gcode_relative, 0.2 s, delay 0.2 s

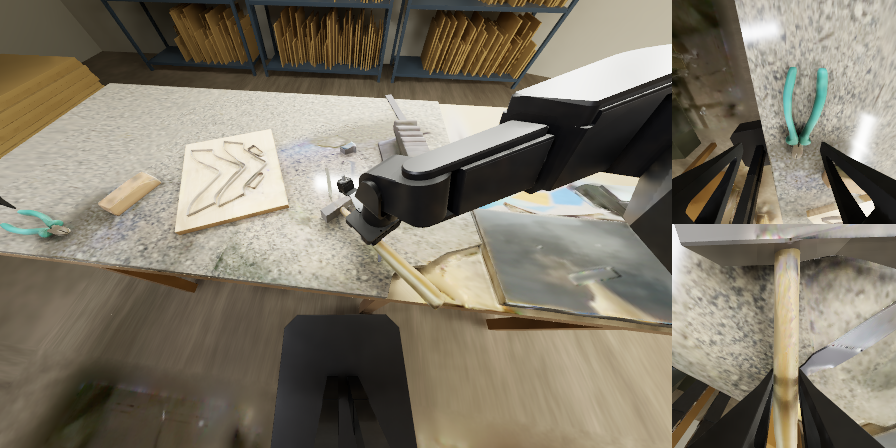R 403 -51 31, -2 -2 -100, 62 -79 0, 25. L 419 756 74, 0 0 -100, 98 -21 0, 89. Base. Camera 220 26 406, 50 0 -87, -1 -100 0

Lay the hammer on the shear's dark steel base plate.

T1 G91 G1 X0.2 Y-0.7 Z0.0 A0.0 B0.0 C0.0 S0.0
T2 G91 G1 X0.0 Y0.0 Z0.0 A0.0 B0.0 C0.0 S89.0
